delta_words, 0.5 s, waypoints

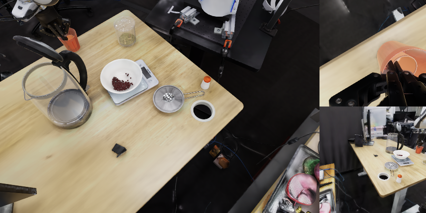R -409 654 656, 13 99 3, 97 -13 20, 5. Camera 715, 0 89 45, 100 0 0

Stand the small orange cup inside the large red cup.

R left 3 down 1 near 1 tipaway 0 close 4
